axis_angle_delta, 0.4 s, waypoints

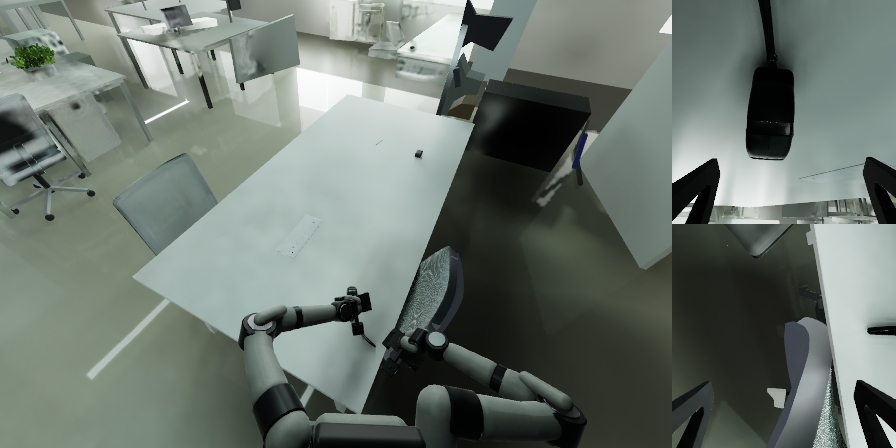R 296 -170 122, -2 1 -100, 64 77 0, 89. L 496 6 117, 52 8 -85, -20 98 -3, 89. Camera -58 60 1185, 68 2 -74, 4 -100 1

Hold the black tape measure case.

right position: -0.2 0.2 0.0
left position: 2.3 -2.5 -1.0; rotation: 0.26 -0.31 -0.91 9.6; gripper: 9.0
